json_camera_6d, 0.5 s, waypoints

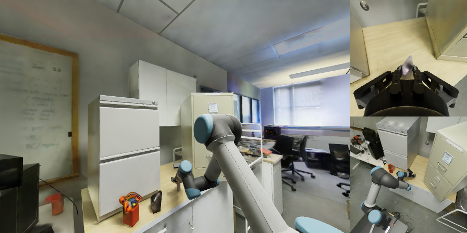R 27 495 922, -13 69 71, 98 -2 19, 29. Camera 543, -2 -100 3
{"arm": {"position": [0.027, 0.495, 0.922], "rotation": [-0.150, -0.722, 0.675, 0.981, -0.022, 0.194], "gripper": 0.029}}

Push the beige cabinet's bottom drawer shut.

{"arm": {"position": [0.026, 0.495, 0.922], "rotation": [-0.150, -0.723, 0.674, 0.981, -0.022, 0.195], "gripper": 0.055}}
